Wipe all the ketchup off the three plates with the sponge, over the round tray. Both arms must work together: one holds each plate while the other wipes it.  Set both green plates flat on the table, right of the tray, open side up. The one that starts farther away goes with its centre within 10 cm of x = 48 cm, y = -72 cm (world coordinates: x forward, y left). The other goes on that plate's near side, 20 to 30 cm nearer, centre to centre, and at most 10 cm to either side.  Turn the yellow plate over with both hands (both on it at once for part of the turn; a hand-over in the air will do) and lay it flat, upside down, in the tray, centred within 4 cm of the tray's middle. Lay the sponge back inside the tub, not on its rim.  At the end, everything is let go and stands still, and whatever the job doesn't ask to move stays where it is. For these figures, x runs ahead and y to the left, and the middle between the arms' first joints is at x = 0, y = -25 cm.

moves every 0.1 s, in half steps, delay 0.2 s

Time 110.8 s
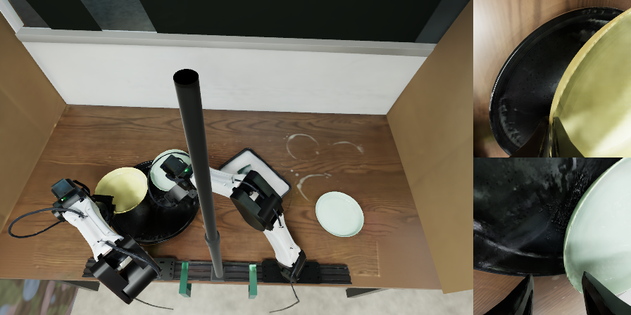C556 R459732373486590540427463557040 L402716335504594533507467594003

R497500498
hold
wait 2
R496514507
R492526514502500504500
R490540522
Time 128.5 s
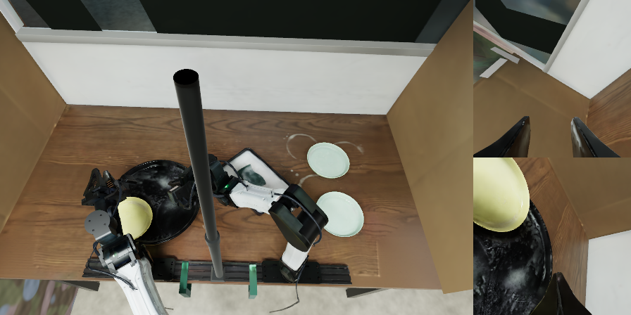C556 R448699357408536516475416548000 L405666350465485592540586530034

hold
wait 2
L495510497493496492506
L488522493485492482506
L475536488473484466500
L463546484464478454500
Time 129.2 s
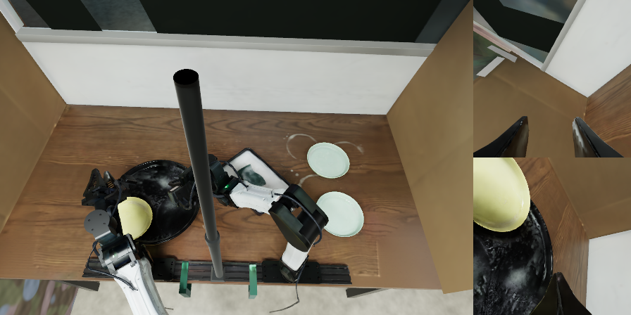C556 R448699357408536516475416549000 L405668350464489593543586527038

L456552480459472447500
L453554478457470446500
L455554479457468446500
L455554479457470446500
L456554480457470446500
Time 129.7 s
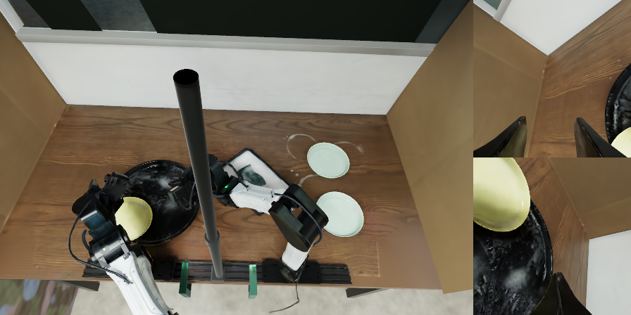C556 R448699357408536516475416549000 L399681347456534583569572507039

L456554480457470446500
L460556482457472446500
L463556481456472447500
L463556481456474447500
L461556480455474449500
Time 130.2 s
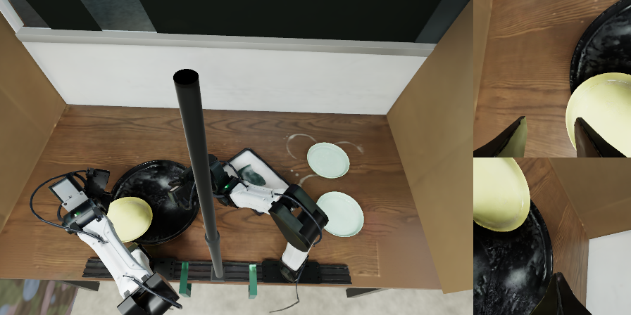C556 R448699357408536516475416549000 L391695342467578553592538502039

L459556479455472449500
L460558477453472450500
L462556478455474454500
L465560477456476456500
L475566479466480467500
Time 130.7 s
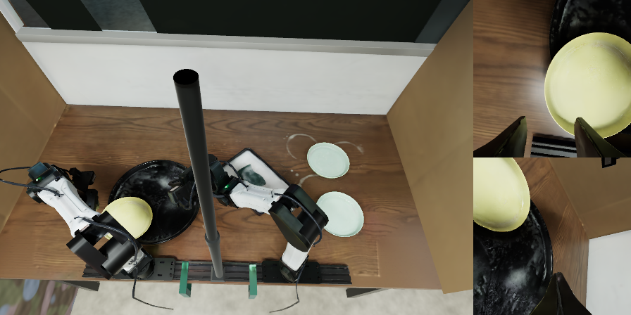C556 R448699357408536516475416549000 L384709338500599516599498511039

L485572482473484475500
L497562485485490487500
L503554486491494492500
L508536486495496497500
L513528482492496493500
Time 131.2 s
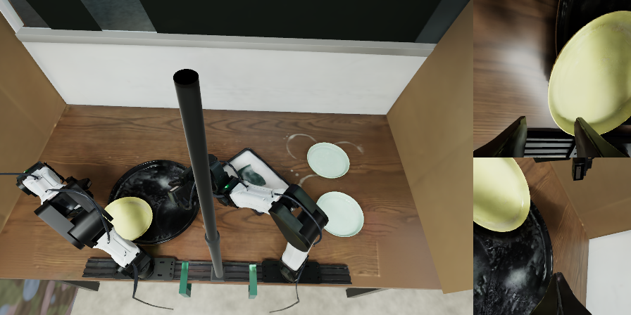C556 R448699357408536516475416549000 L380721336519598498596482523039

L512522484493498496500
L510520483493498496500
L512520484493498496500
L512518484495498497500
L507514488
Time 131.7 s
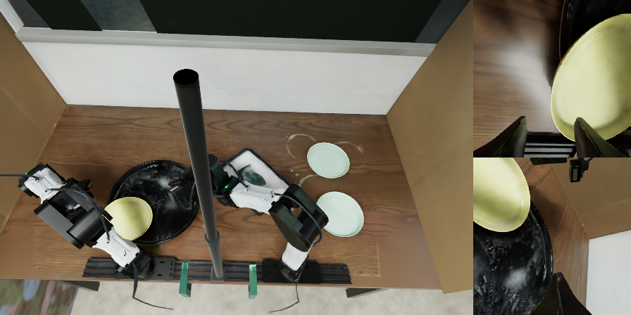C556 R448699357408536515475416549000 L380723336520598498595482524039

L504508493
L500502496
hold
hold
hold
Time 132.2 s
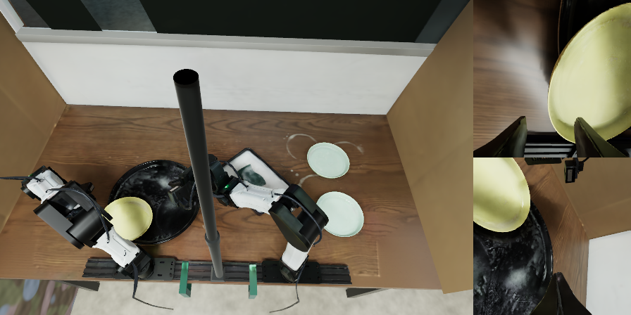C556 R448699356408536515475416549000 L381725334521598496595481525039

hold
L498516499
L498532496498500499500
L502546492
L507556492
L511546493
L513534494
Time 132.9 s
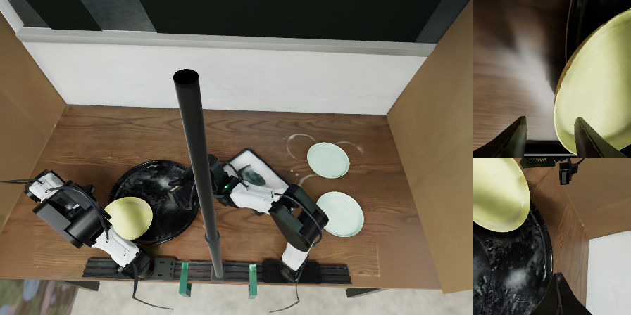C556 R448699356408536515475416549000 L381731334520598497595482526039

L508516498
L504508500
L503504502
L503504502
L503504502
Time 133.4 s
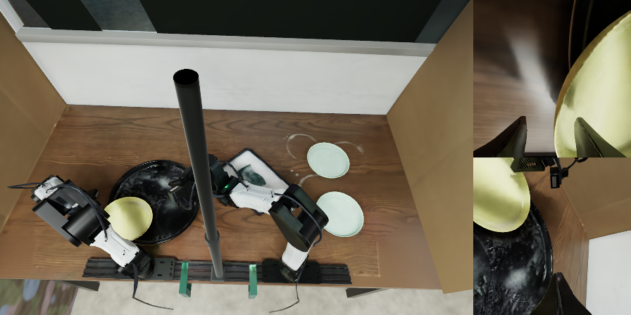C556 R448699356408536515475416549000 L382736333521598496595481526039

L503504502
L502504501
hold
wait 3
R518482508487502502540 L500500500500500500461
R534466517476504505540 L500500500500500500461
